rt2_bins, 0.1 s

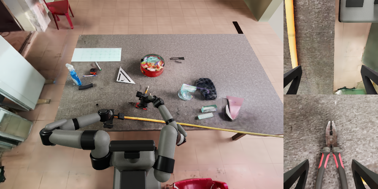R 508 -33 54, 15 68 -71, 97 -23 -1, 64. L 302 181 139, -2 1 -100, -100 0 2, 89. Camera -172 -29 1256, 53 -2 -84, -2 -100 1

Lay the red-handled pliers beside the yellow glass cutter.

0 128 127 127 128 128 128 72 128 128 128 128 128 128 3
